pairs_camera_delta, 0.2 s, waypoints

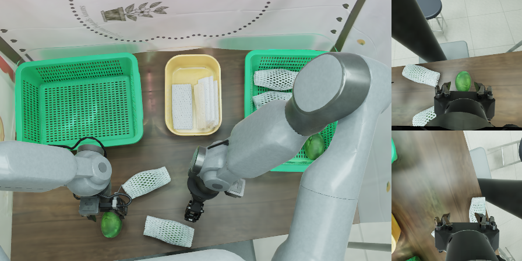R -16 201 1216, -22 41 89, -20 87 -45, 71. L -233 236 1207, 1 54 84, -100 2 0, 71. Camera 1325, 0 -22 -98

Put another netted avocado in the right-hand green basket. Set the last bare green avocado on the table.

R: position x=-1 y=+0 z=+0 rotation rx=-0.1 ry=+0.0 rz=+0.1 grip=+1 | L: position x=+0 y=-1 z=+0 rotation rx=+0.1 ry=-0.2 rz=+0.2 grip=-1
